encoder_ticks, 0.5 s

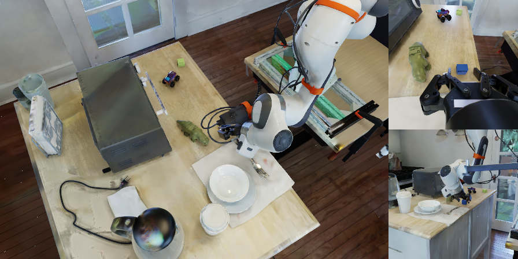R joints 38 26 -18 -134 -46 129 -28, 433 7 24, -2 -71 -70, -100 2 1, 71. Camera 898 475 1015, -29 -45 -85, -84 54 1
2478,2339,1846,519,1524,3512,1724,71

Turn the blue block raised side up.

2483,2344,1843,523,1521,3513,1729,70
